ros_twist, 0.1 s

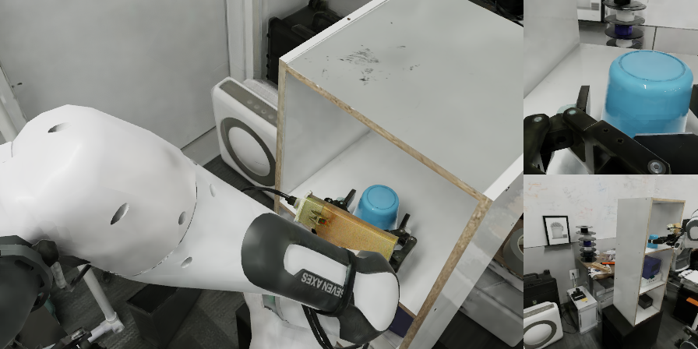R 672 -120 49, 95 27 -17, 27 -96 0, 88. Camera 197 -353 745, 43 46 -78, 73 -68 0

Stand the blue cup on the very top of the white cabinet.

twist: {linear: {x: 0.000, y: -0.003, z: -0.003}, angular: {x: 0.00, y: 0.00, z: 0.00}}
gripper: {position: 0.048}
